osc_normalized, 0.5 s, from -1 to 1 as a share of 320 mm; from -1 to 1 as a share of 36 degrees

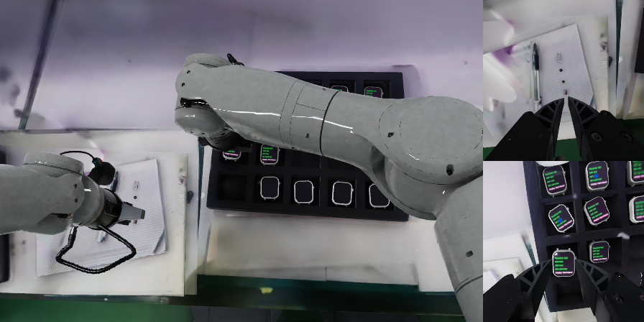R 373 134 49, 0 -1 -100, -15 -99 1, 37. L 234 341 60, 0 0 -100, -9 -100 0, 16. Camera 137 -2 846, 26 14 -96, 3 -99 -14

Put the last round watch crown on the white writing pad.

[0.001, 0.001, 0.031, 0.000, 0.000, 0.000, 0.34, 0.000, 0.000, 0.000, 0.000, 0.000, 0.000, 0.61]
